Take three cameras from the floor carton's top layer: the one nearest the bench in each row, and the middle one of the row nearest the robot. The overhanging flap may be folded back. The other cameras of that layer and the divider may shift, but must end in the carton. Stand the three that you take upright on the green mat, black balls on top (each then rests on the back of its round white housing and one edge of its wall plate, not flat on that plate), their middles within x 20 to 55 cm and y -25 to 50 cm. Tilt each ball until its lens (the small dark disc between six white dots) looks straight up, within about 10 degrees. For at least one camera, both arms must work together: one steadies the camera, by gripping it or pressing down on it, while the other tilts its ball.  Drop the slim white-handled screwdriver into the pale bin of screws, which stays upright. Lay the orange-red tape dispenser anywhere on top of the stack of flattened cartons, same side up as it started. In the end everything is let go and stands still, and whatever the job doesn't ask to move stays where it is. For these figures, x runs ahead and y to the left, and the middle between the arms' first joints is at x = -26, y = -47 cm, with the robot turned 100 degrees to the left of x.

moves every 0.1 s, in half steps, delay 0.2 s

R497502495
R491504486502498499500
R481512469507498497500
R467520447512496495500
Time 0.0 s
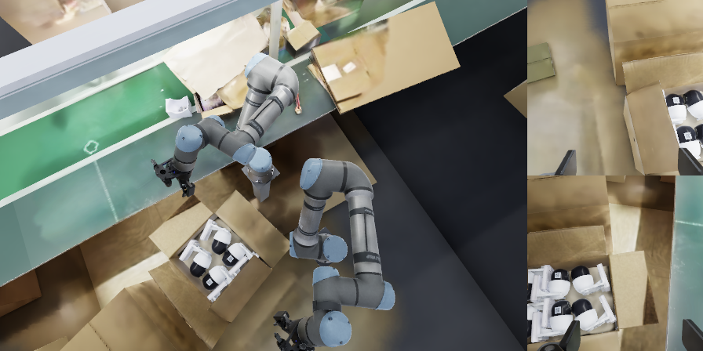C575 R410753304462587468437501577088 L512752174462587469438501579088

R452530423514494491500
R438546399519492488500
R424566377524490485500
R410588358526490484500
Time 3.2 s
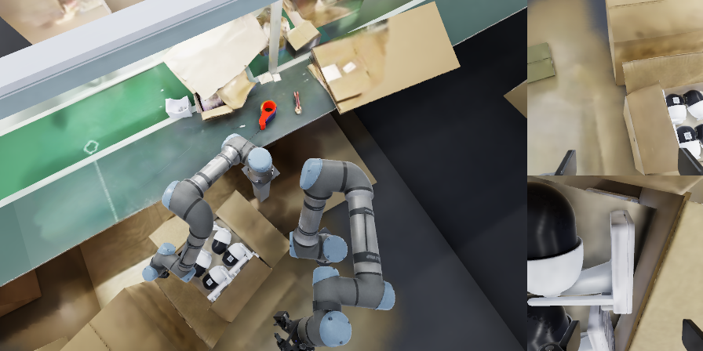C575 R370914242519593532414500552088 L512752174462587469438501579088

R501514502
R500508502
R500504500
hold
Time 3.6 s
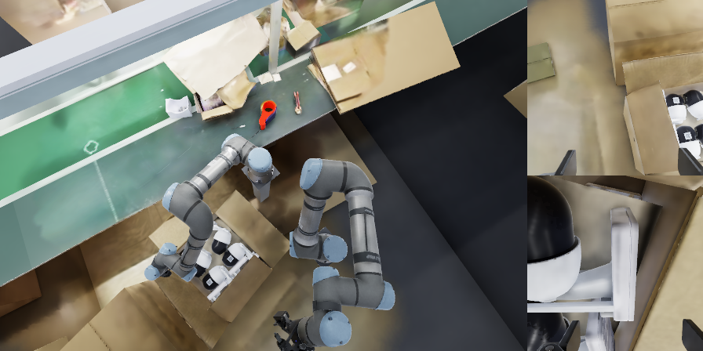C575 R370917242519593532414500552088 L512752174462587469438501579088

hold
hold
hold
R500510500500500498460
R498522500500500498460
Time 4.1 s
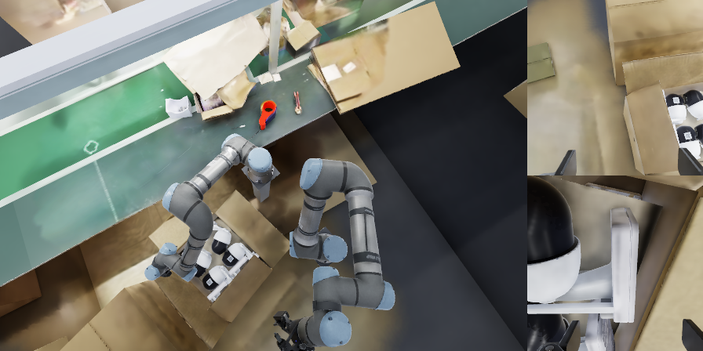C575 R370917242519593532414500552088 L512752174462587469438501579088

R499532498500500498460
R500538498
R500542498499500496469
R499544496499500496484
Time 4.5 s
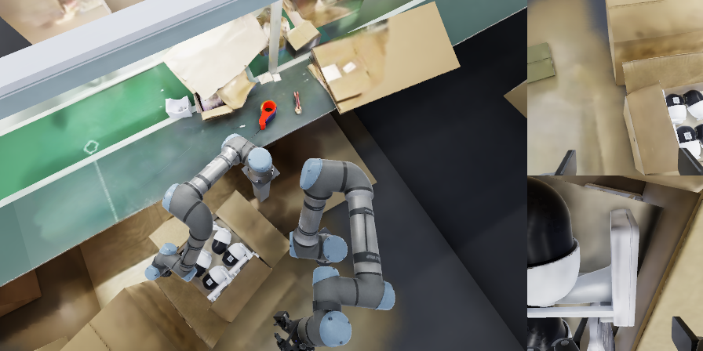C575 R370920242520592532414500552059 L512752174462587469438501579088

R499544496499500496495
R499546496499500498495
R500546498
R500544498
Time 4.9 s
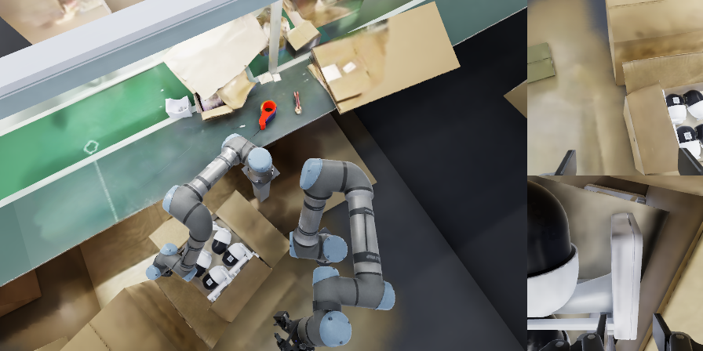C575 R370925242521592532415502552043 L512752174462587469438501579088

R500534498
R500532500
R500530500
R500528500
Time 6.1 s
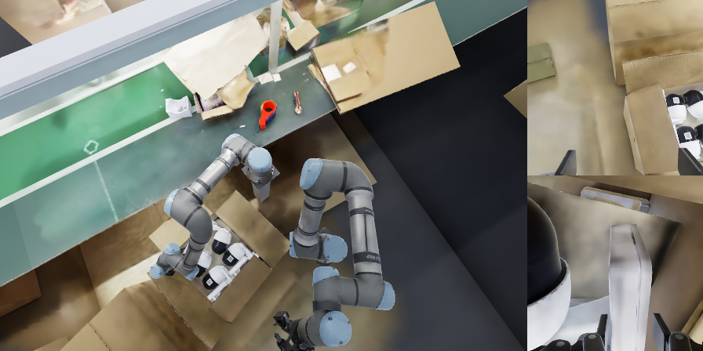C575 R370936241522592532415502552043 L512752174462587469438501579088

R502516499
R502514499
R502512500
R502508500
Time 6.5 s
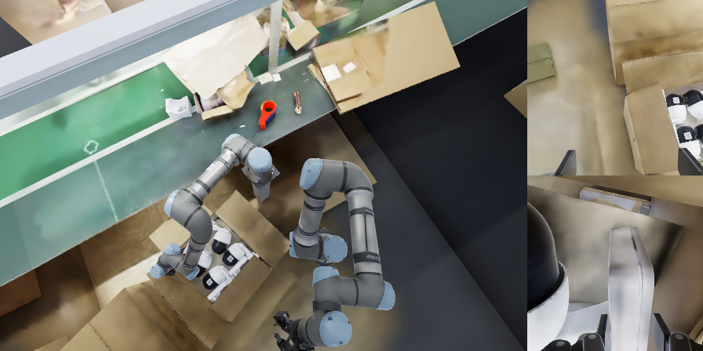C575 R370938241522592532415502552043 L512752174462587469438501579088

R500506498
R500502498500498498460
R500500498500498498460
R502500500500498498460
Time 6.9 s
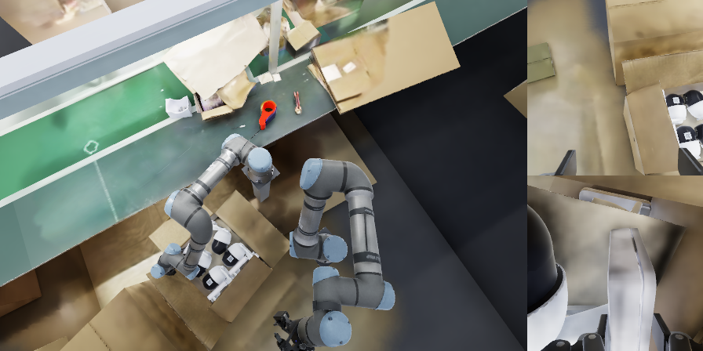C575 R370939241521592532415502552043 L512752174462587469438501579088

hold
R502500500500500500472
R502500500500500500476
R502500500500500500476
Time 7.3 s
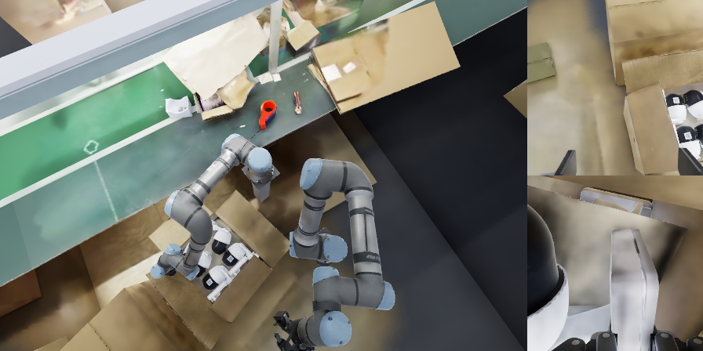C575 R370939241522592532414503551025 L512752174462587469438501579088

R500500500500500500476
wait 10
R500488500
R500476500
R500476500
R500478500
R499482498
R499488498
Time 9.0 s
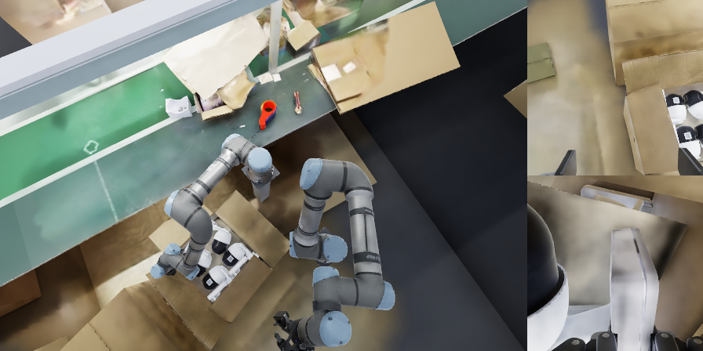C575 R371938242522592532414503551025 L512752174462587469438501579088

R499492498
R497494495
R497496497
R499496498
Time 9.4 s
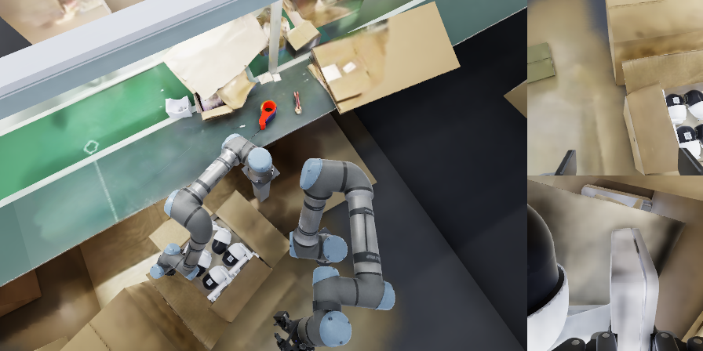C575 R371937242522592532414503551025 L512752174462587469438501579088

hold
hold
hold
hold
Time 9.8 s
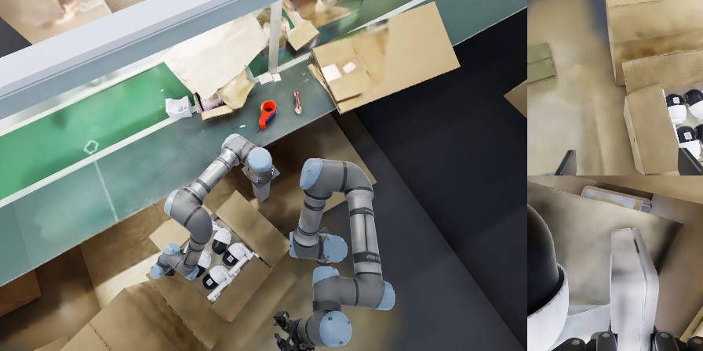C575 R370936241522592532414503551025 L512752174462587469438501579088

hold
R499494498
R495470495497500503490
R493430488492500506490
R489384485485500511490
R488336483480500516490
R489292485473500520490
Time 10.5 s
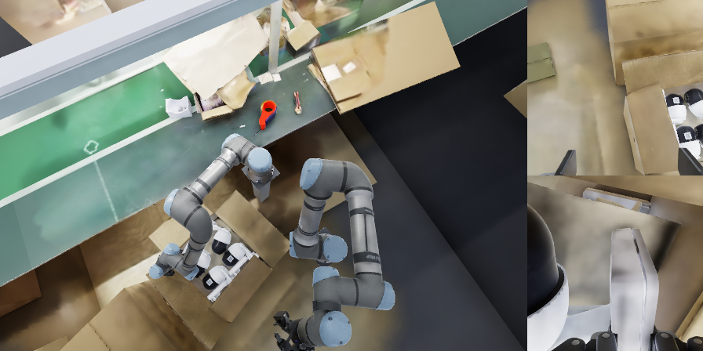C575 R370931240521593530414502551025 L512752174462587469438501579088

R497256495468500523490
R506230510463500526490
R509288512470500522490
R520280527470500522490
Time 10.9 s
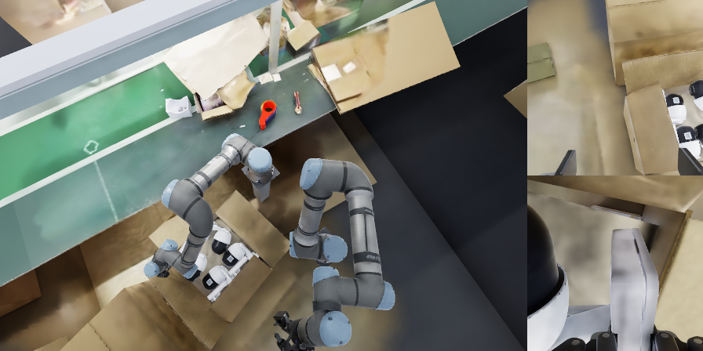C575 R368906239512597519414501551025 L512752174462587469438501579088

R533274545468500523490
R546256564463500526490
R540306557470500522490
R551308570468500523490
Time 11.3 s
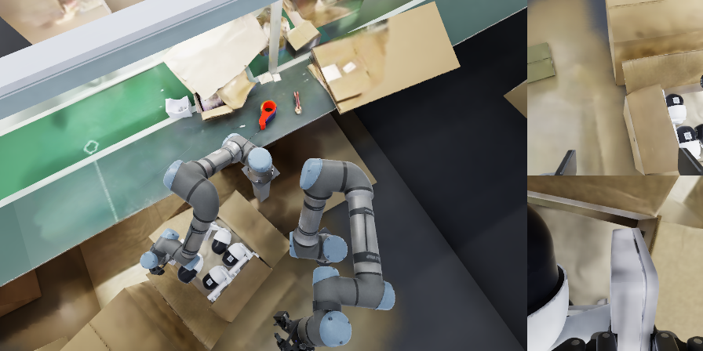C575 R371878242503600505414500551025 L512752174462587469438501579088

R559318582468500523490
R570320597465500525490
R576328606465500525490
R578348607468500523490
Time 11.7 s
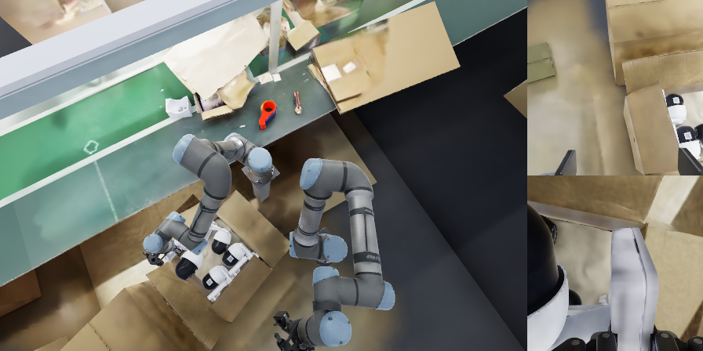C575 R377854251493599492414498551025 L512752174462587469438501579088

R571376599470500522490
R560404584475500517490
R545434564483500512490
R529460542488500507490
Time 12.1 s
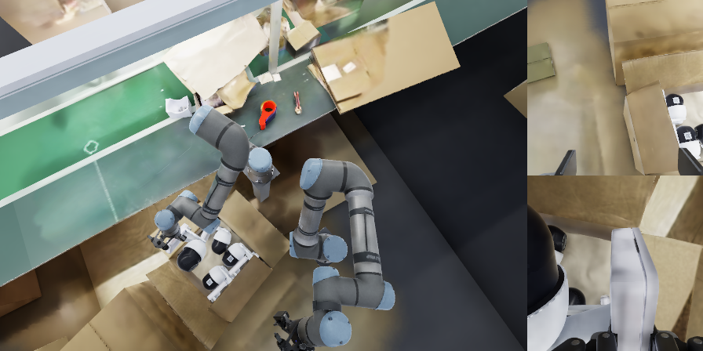C575 R386836263483596479414497552025 L512752174462587469438501579088

R517478525493500504490
R509490512
R505496505
hold
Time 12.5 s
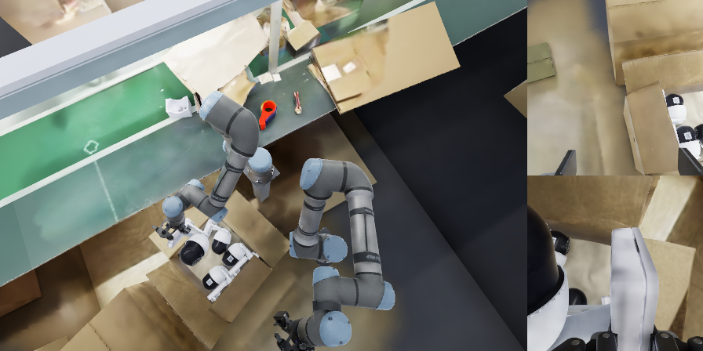C575 R390831268480595474415496552025 L512752174462587469438501579088

hold
hold
hold
hold
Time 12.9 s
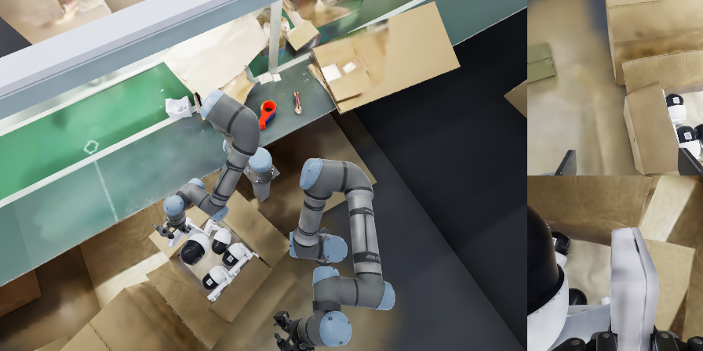C575 R390831268480594473415496552025 L512752174462587469438501579088

R490500500500502502490
R467498500497506505490
R430498502491512510490
R381496507486518517490
R334492516480526524490
R291490533476534531490
R254490559473540537490
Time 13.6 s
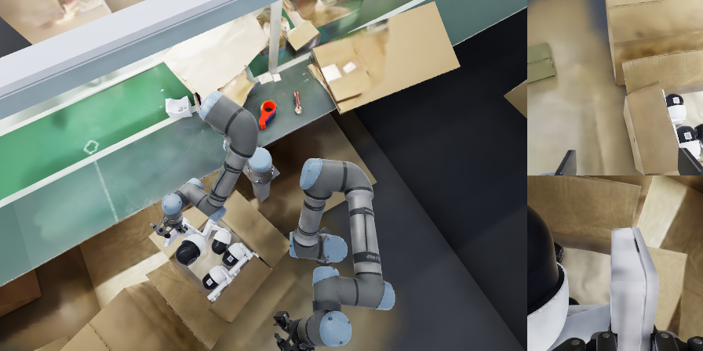C575 R381831269474592471418495557025 L512752174462587469438501579088

R300492554479532530490
R283492582477536536490
R270494612476540540490
R316496598482532533490
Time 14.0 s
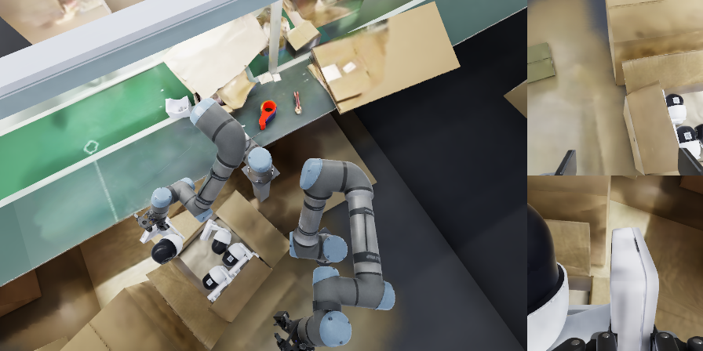C575 R355829274458584466428491569025 L512752174462587469438501579088

R298496633481538539490
R292498669482542543490
R335498644485534536490
R328500679484540541490
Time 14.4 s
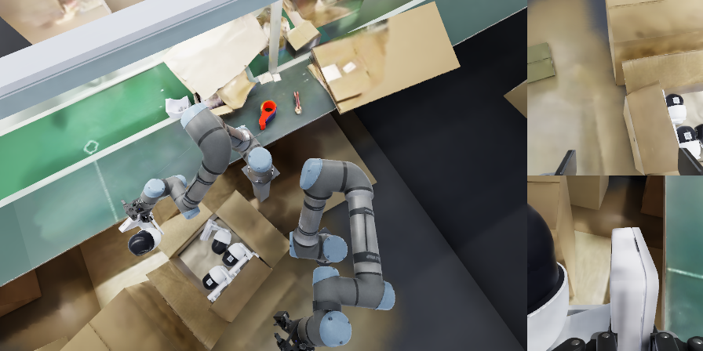C575 R330829288440573467441487580025 L512752174462587469438501579088

R336504708486542544490
R373504671489534537490
R377506697489536538490
R393508709491538539490
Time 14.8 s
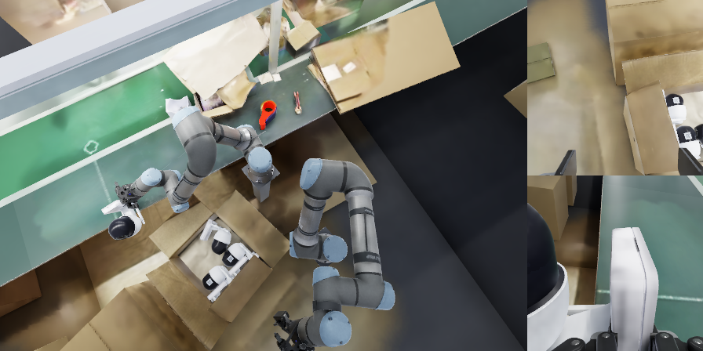C575 R310829309424559474458484589025 L512752174462587469438501579088

R404510722491538539490
R421510720493538537490
R442510694495532532490
R461510649496524524490
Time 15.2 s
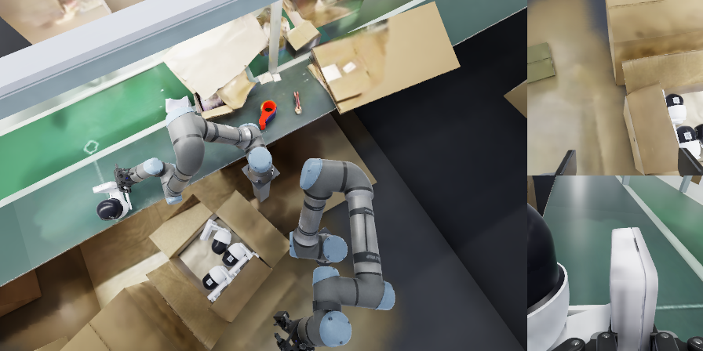C575 R297829333412546484474483595025 L512752174462587469438501579088

R477508599498516516490
R488506559500510510490
R493504531501506506490
R496502516
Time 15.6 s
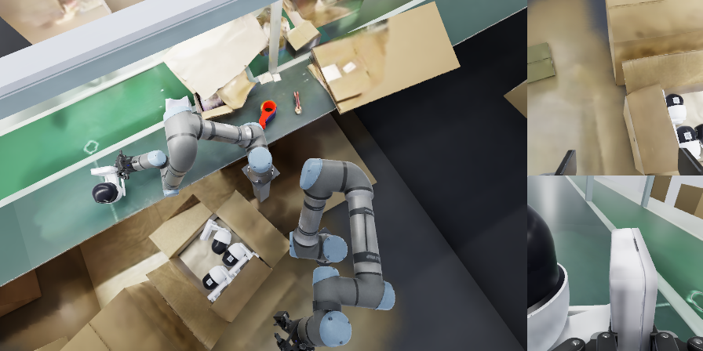C575 R293830350407537492485482597025 L512752174462587469438501579088

R498502508
R499502506
hold
hold
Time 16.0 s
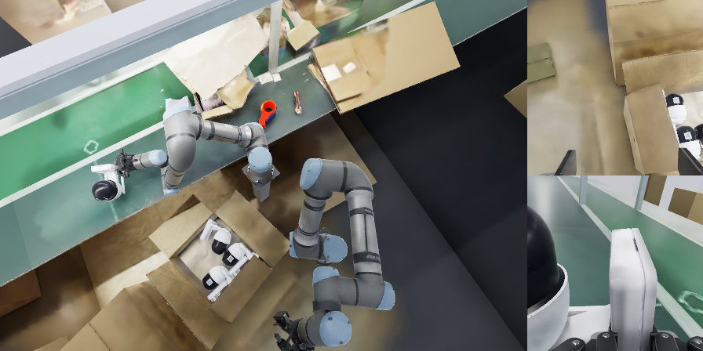C575 R292831351407535494486482597025 L512752174462587469438501579088

hold
hold
hold
hold
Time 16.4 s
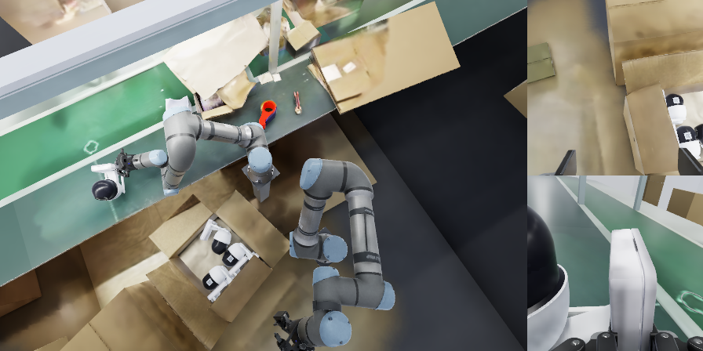C575 R292831352407535494487482597025 L512752174462587469438501579088

R500504498
R500510498
R500514498
R500516498500498502490
R500516498
R500516498
R500516500
R500514500
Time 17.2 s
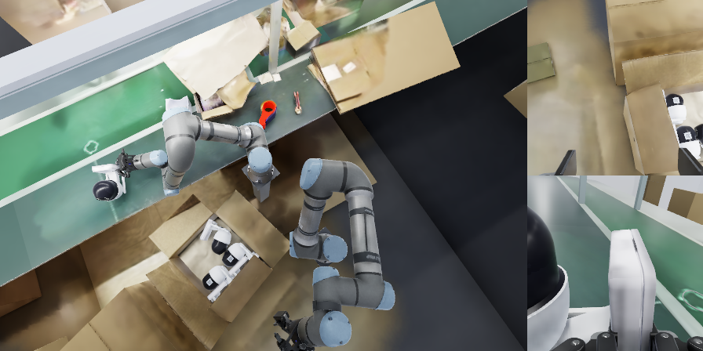C575 R292833352407535493486482597025 L512752174462587469438501579088

R500512500
R500512498
R500510498
R500510498
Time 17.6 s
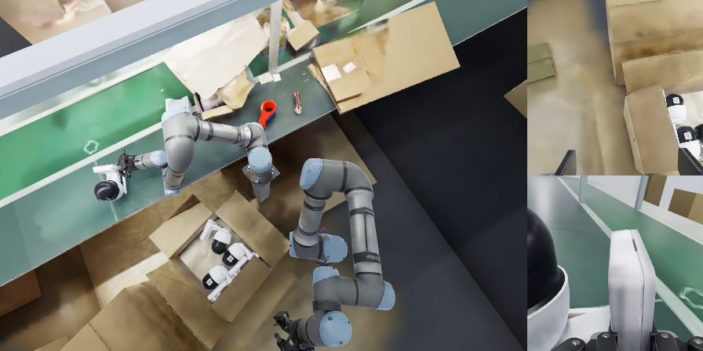C575 R292835352406535493486482597025 L512752174462587469438501579088

R500508498500498502490
R500508498
R500508498
R500508500
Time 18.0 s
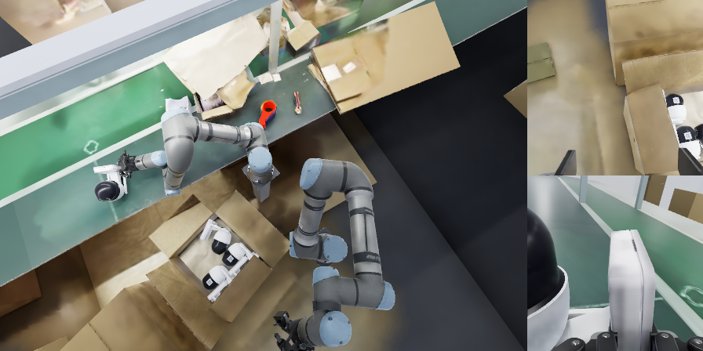C575 R292836352406534493486482597025 L512752174462587469438501579088

R500508500
R500508500
R500508500
R500508500
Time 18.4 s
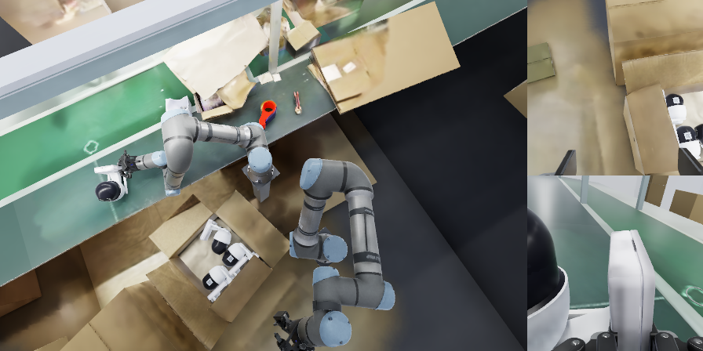C575 R292837352406534493486482597025 L512752174462587469438501579088

R500506500
R500504498
hold
hold
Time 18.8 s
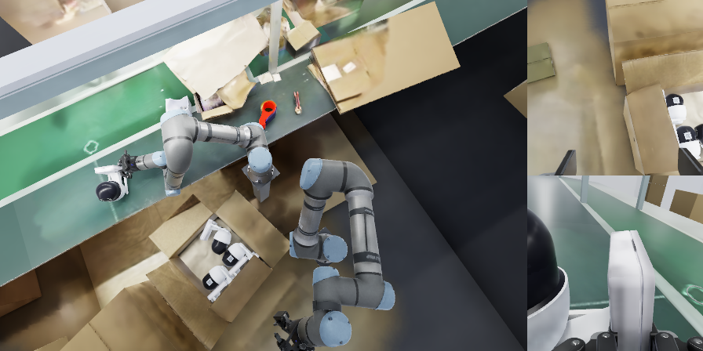C575 R292838352406534493486482597025 L512752174462587469438501579088

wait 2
R500500498498500501524
R500500498498500501524
R500500500498500501524
R500500500500500500524
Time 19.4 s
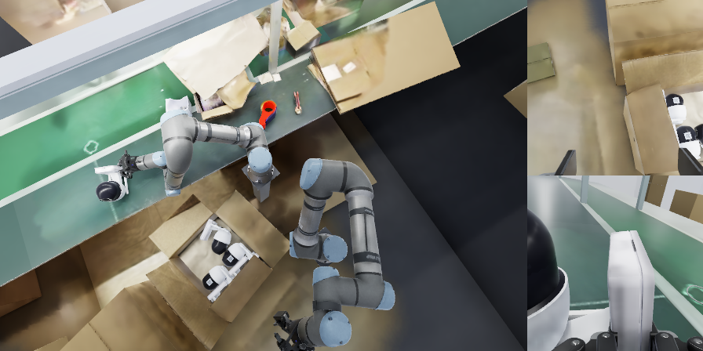C575 R292838352406534492486482597025 L512752174462587469438501579088

R500502500500500500517
hold
hold
hold
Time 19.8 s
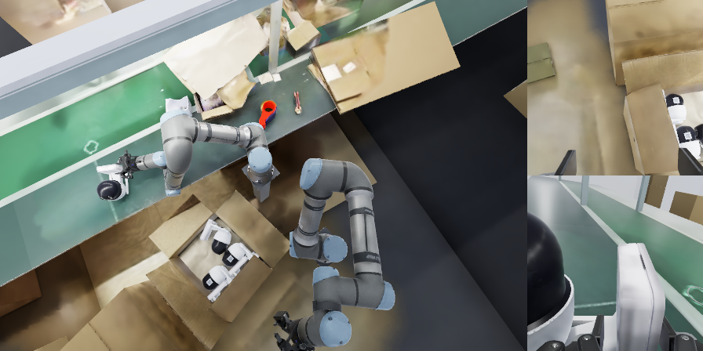C575 R292837352406533492486483597049 L512752174462587469438501579088

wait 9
R506490499501500494500
R513480499503502488500
R519468498502502482500
R517468498502502484500
R519466496502504484500
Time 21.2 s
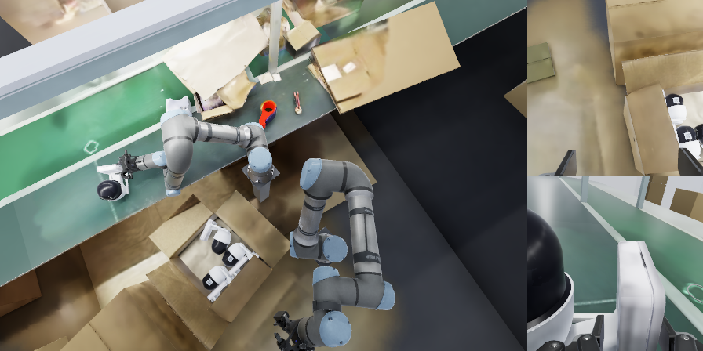C575 R293837352407536493486482597049 L512752174462587469438501579088

R521464497502504482500
R524462495503504480500
R521466497502502484500
R521466497502502482500
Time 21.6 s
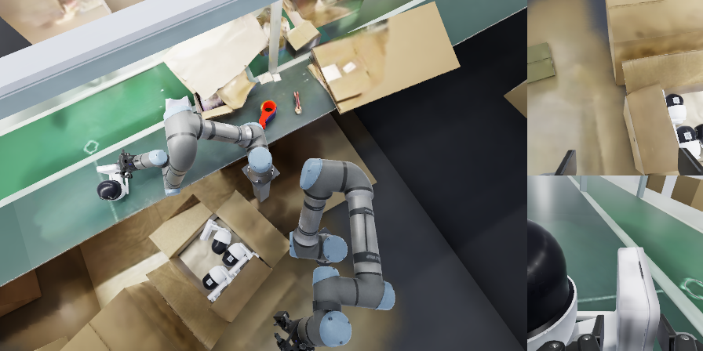C575 R295833351410543494486482597049 L512752174462587469438501579088

R521464497502504482500
R523462497503504480500
R521466497502504484500
R521466497502504484500
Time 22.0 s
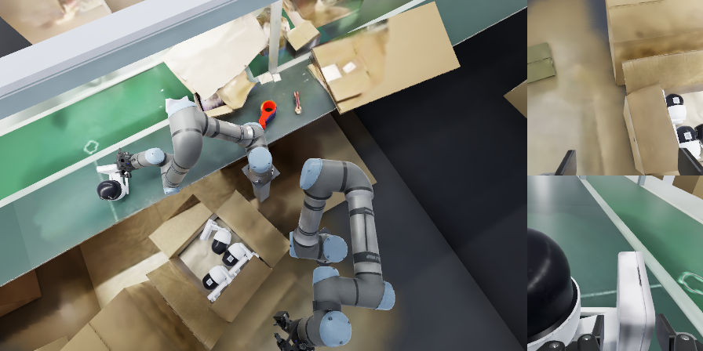C575 R298829351413550496485482597049 L512752174462587469438501579088

R523464497502504482500
R524462495503504480500
R521466497502502484500
R521464497502502482500
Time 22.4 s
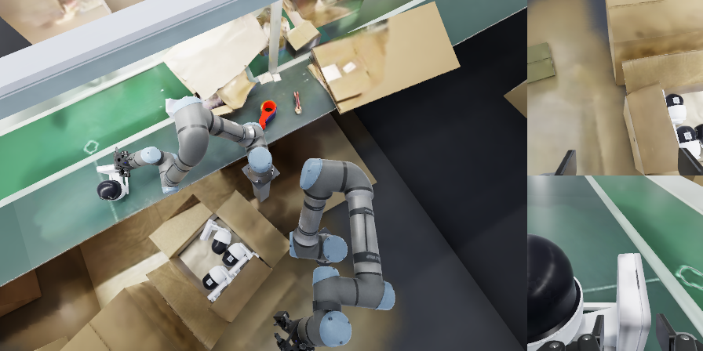C575 R300825351417556498486482597049 L512752174462587469438501579088

R523464497502502482500
R525460498503504480500
R519466496504504484500
R519464496504504484500
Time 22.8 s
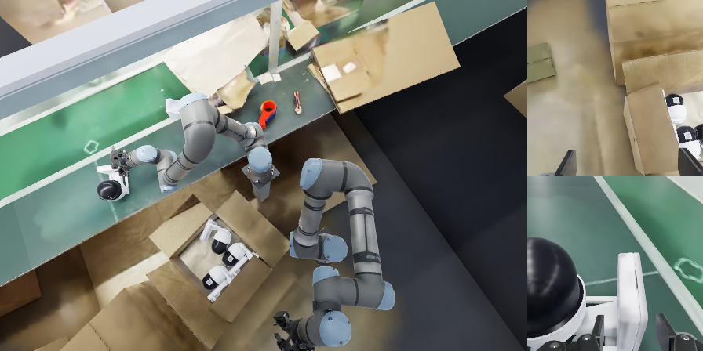C575 R303821350422563499485482597049 L512752174462587469438501579088

R521462497502504482500
R523460497503504480500
R519464496502504484500
R515472497501502488500
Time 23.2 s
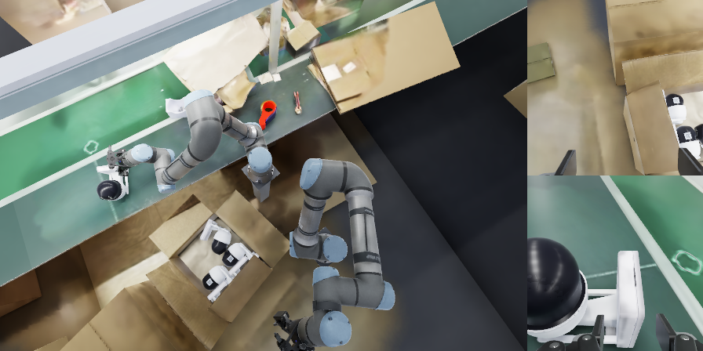C575 R305818350427568502485482597049 L512752174462587469438501579088

R509482498501502494500
R504488499
R502492499
R500494500
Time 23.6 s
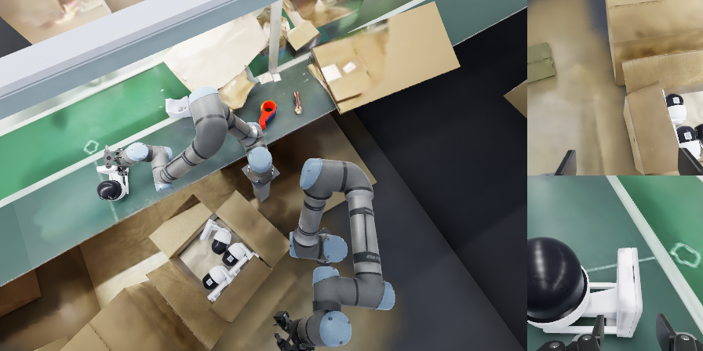C575 R307815350430572503486482597049 L512752174462587469438501579088

R500494500
hold
hold
hold
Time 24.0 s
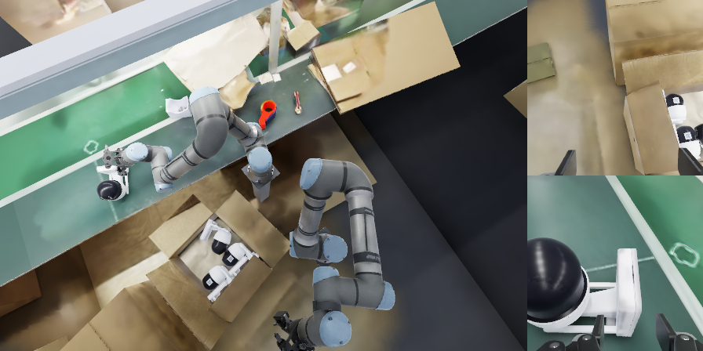C575 R307814350430572503486482597049 L512752174462587469438501579088

hold
R496506483503500497500
R490512436510502492500
R485518371520504484500
R487518310533506481500
R495510267543506481500
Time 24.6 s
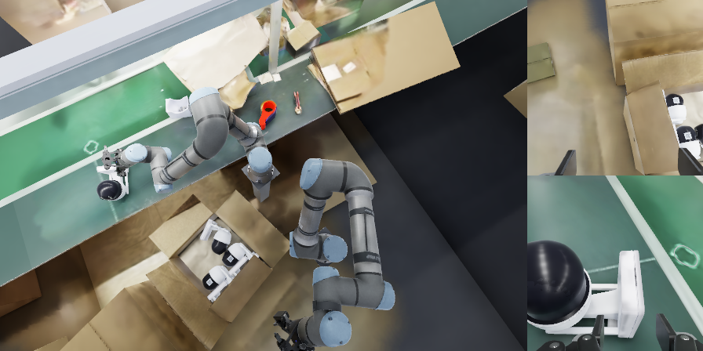C575 R307814345431573505486480597049 L512752174462587469438501579088

R506496259546504486500
R514490294541502491500
R514490355530500495500
R510494412519500498500
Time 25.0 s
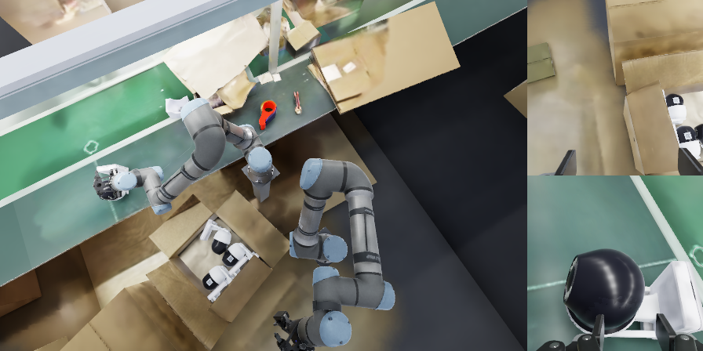C575 R306815319437576519486465593049 L512752174462587469438501579088

R507498454511500498500
R503502478506500499500
R502504490
R501504496
